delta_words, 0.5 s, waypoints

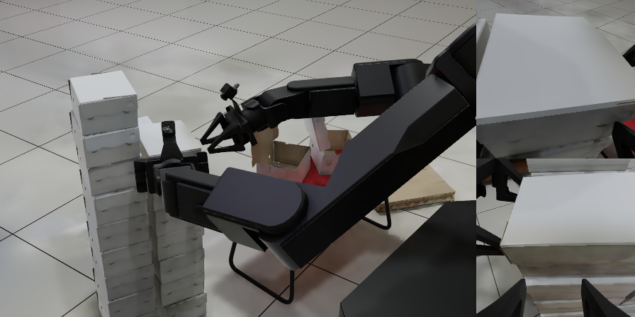R -72 625 1176, -86 36 -37, -39 2 92, 43. L -151 634 1095, -18 34 92, 98 -1 19, 99. Camera 871, -1 49 87, 100 1 0

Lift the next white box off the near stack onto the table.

R left 10 down 1 near 4 tipaway 0 open 1 L right 15 up 2 away 9 tipnear 1 open 1
